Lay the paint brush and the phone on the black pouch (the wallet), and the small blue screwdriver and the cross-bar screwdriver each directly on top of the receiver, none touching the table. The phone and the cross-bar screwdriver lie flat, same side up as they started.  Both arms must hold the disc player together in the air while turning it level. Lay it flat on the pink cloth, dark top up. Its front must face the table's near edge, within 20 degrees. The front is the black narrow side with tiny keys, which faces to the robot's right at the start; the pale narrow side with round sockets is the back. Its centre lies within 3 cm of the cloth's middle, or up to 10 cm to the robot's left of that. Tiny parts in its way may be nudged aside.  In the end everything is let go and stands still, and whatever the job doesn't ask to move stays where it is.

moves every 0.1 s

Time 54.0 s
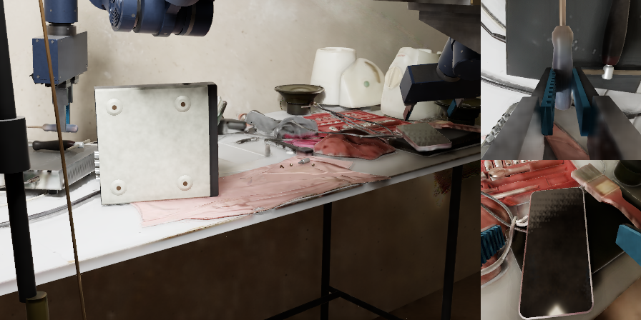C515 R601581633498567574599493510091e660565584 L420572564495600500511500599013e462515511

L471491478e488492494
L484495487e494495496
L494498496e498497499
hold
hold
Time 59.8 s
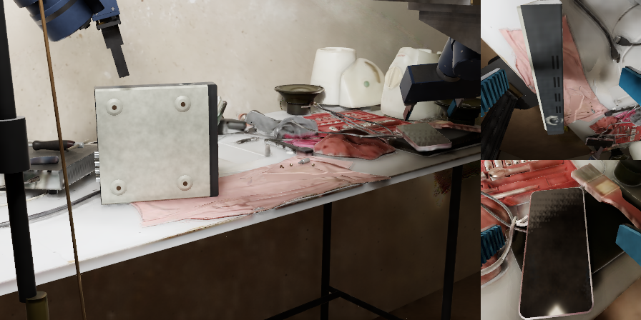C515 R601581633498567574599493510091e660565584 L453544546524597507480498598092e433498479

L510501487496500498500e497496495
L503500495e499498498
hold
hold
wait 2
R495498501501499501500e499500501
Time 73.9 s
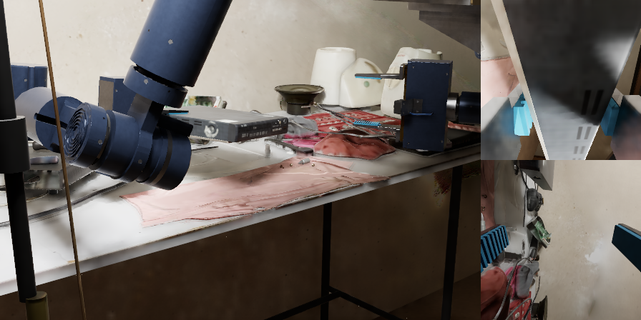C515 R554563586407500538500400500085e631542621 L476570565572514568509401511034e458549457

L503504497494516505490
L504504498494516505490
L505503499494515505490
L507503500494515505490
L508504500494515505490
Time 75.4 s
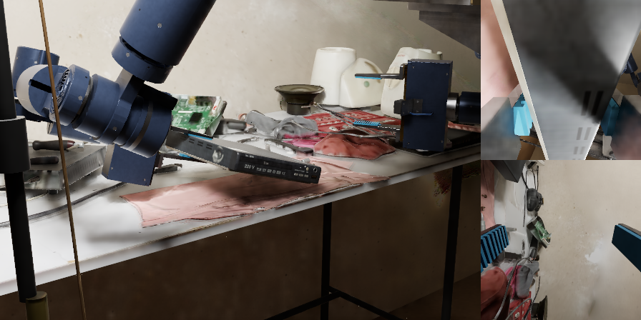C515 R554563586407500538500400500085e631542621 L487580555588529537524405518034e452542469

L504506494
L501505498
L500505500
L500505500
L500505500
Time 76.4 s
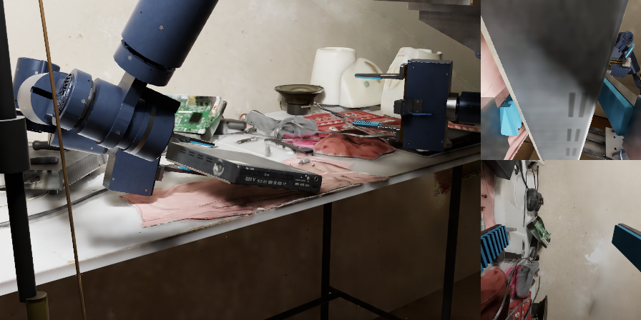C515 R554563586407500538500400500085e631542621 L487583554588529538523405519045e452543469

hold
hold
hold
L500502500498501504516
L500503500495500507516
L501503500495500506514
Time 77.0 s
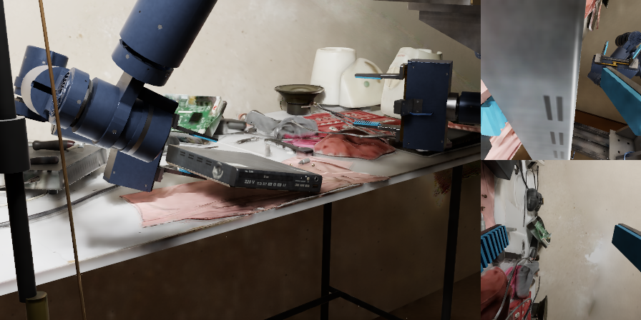C515 R554563586407500538500400500085e631542621 L488584554586536536529407523065e452542468

L500503499497500505510
L500503499497500504514
L500504500497500504511
L501504501496500504513
L501503501496500504510
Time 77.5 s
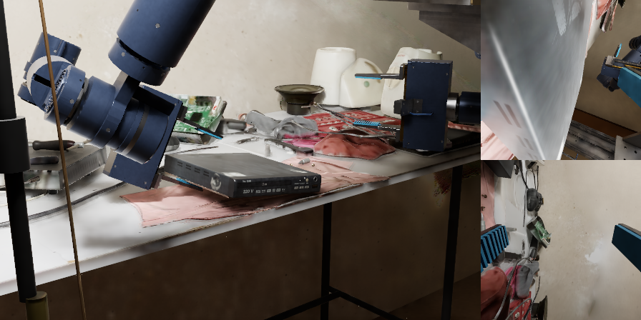C515 R554563586407500538500400500085e631542621 L488585554583544533536411529092e450541467

L495502497499500503500
L490500493
L489500491
L489500491
L489500492
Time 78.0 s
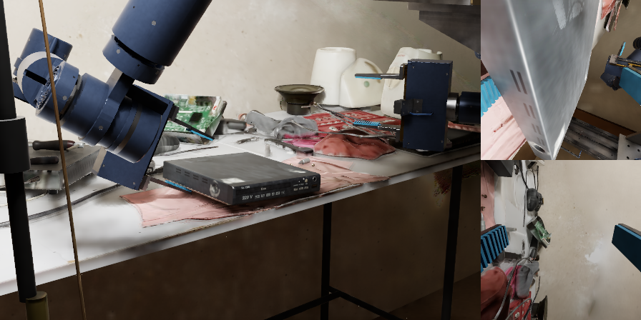C515 R554563586407500538500400500085e631542621 L483586551582546533538412529093e449540465

L489500492
L489501491
L489500491
L490496493
L492492494
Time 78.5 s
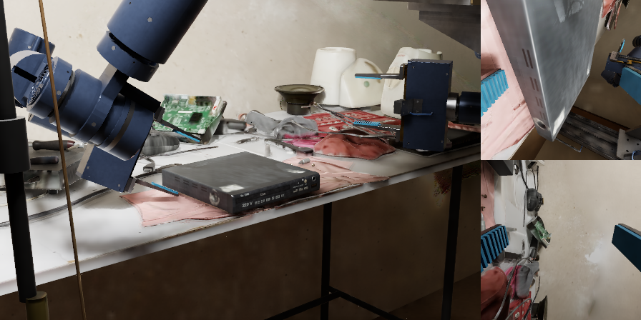C515 R554563586407500538500400500085e631542621 L478585547582546533537412529093e447538463

L493491494
L494489495
L495488497
L496488498
L497488498
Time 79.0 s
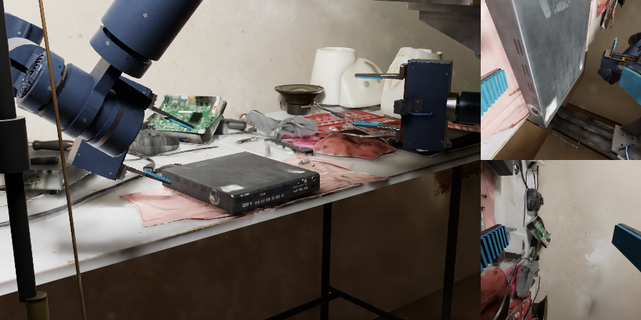C515 R554563586407500538500400500085e631542621 L475578545582546533537412529093e445536461

L498487498
L498487498
L499493499
hold
hold
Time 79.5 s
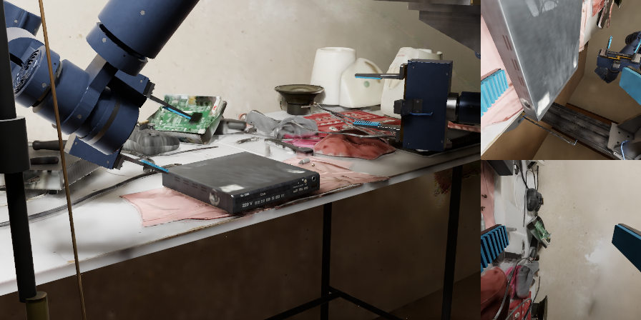C515 R554563586407500538500400500085e631542621 L475574544582546533538412529093e444535460

hold
hold
hold
hold
hold
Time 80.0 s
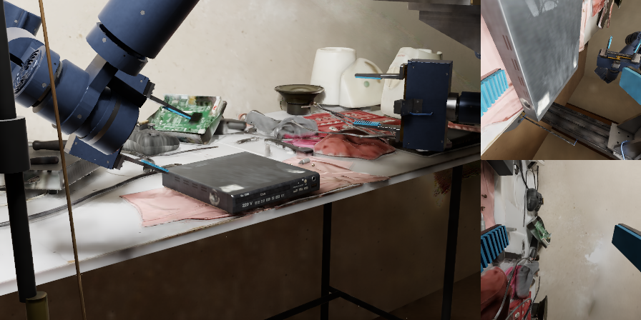C515 R554563586407500538500400500085e631542621 L475574544582546533537412529093e444535460

hold
hold
hold
hold
hold
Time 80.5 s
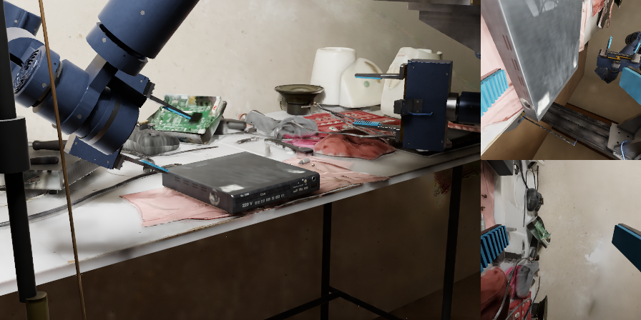C515 R554563586407500538500400500085e631542621 L475574544582546533537412529093e444535460

done
